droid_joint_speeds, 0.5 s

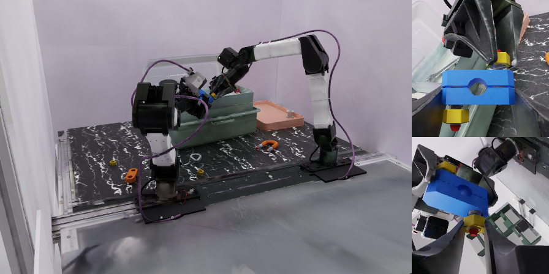R joints 35 103 91 -47 -56 64, 228 51 251, -25 84 -48, -33 -54 -77, 21. L joints -23 50 15 48 40 19, 235 94 239, 43 -89 16, -77 -45 -45, 70. Camera -919 553 583, 86 -35 -37, -38 -93 0

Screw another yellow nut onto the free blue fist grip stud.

[0.01, -0.19, -0.34, 0.20, 0.03, 0.90, 1.00, 0.00, 0.00, 0.01, -0.01, 0.00, 0.00, 0.69]
